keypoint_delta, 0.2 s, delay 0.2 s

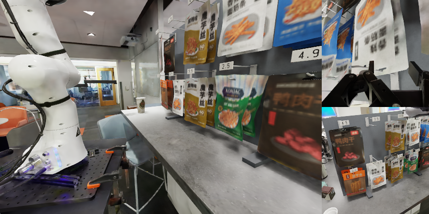R 241 -346 577, 72 64 -25, 33 0 94, 59. Camera 291, -1 19 98, 100 3 0

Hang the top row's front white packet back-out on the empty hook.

R517523489499495490506495497
